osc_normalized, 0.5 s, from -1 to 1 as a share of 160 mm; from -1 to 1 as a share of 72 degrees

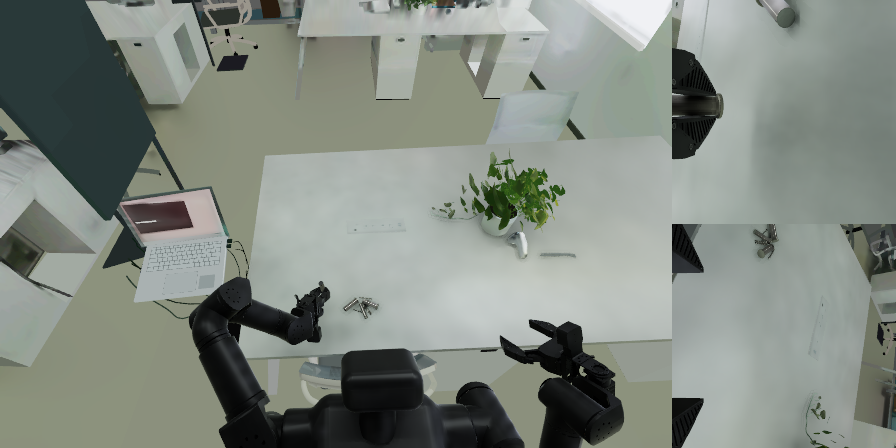R 272 -449 272, 75 31 -59, 39 -92 0, 108. L 535 128 68, 76 -24 -61, 17 97 -16, 19. Camera -95 66 1234, 64 0 -77, -4 -100 -3

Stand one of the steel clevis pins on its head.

[0.000, 0.000, 0.000, 0.000, 0.000, 0.000, -1.00, 0.001, 0.037, -0.204, 0.098, -0.039, -0.068, 1.00]
